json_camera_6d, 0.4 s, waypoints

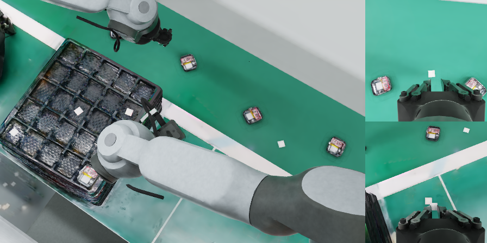R 0 84 961, 29 11 95, 58 77 -27, 14. L -57 -210 1064, 14 0 99, 92 36 -13, 22. Camera 973, 0 -33 -94
{"right": {"position": [0.000, 0.084, 0.961], "rotation": [0.763, -0.627, -0.159, 0.578, 0.771, -0.269], "gripper": 0.014}, "left": {"position": [-0.057, -0.210, 1.064], "rotation": [0.360, -0.931, -0.051, 0.923, 0.364, -0.129], "gripper": 0.022}}

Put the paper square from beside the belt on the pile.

{"right": {"position": [-0.012, 0.082, 0.964], "rotation": [0.766, -0.623, -0.158, 0.575, 0.774, -0.266], "gripper": 0.013}, "left": {"position": [-0.065, -0.215, 1.069], "rotation": [0.357, -0.933, -0.047, 0.924, 0.360, -0.127], "gripper": 0.023}}
